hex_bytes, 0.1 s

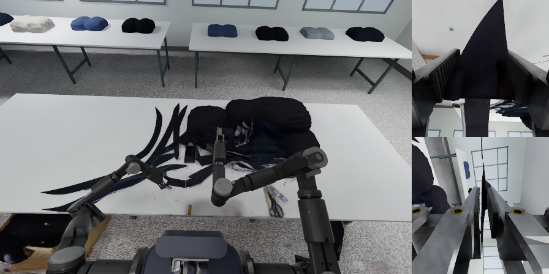R 83 631 609, 5 2 100, 12 -99 2, 8. L -196 1101 577, 51 86 4, -9 1 100, 48. Camera 1211, 2 74 67, 100 -3 0

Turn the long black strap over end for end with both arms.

7E37B78097F47FE820F8E8358087DD7FF8308066B7
